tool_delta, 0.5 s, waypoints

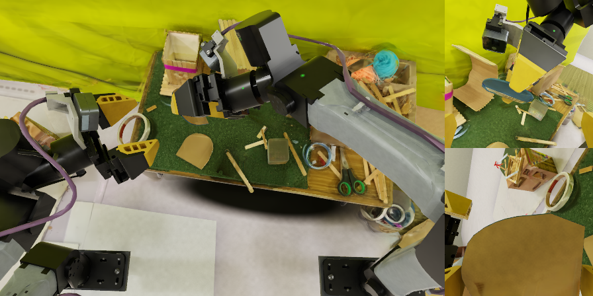R -67 517 234, -86 51 -4, 47 83 31, 80. L -146 473 188, 87 11 48, 49 -28 -83, 92. Camera 710, -2 96 29, 100 2 0

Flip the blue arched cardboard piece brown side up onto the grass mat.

R489540548465481462483 L503471448510468512501
